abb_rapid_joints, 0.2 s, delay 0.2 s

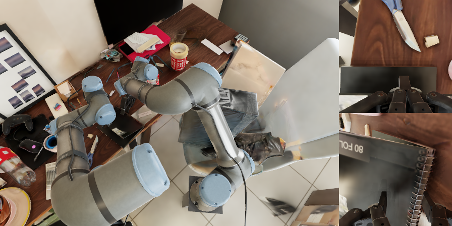R joints -47 -136 -81 -85 138 -42, 398 237 34, -77 29 -58, 54 -20 -82, 50. L joints -56 -72 -140 -63 101 -114, 277 313 104, -17 11 -98, 53 85 0, 0. Camera -95 -39 1032, 46 2 -89, 7 -100 2
T_ROB_R: MoveAbsJ [-46.5,-135.8,-81.0,-85.4,137.5,-41.6], vmax, fine, tool0;
T_ROB_R: g_MoveTo 50.3;
T_ROB_L: MoveAbsJ [-55.5,-71.6,-139.9,-63.3,100.8,-114.5], vmax, fine, tool0;
T_ROB_L: g_MoveTo 0.0;

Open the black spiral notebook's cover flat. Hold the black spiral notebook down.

T_ROB_R: MoveAbsJ [-46.4,-135.8,-80.9,-85.7,137.8,-41.6], vmax, fine, tool0;
T_ROB_R: g_MoveTo 49.9;
T_ROB_L: MoveAbsJ [-54.2,-69.5,-139.3,-64.6,97.4,-112.9], vmax, fine, tool0;
T_ROB_L: g_MoveTo 0.4;
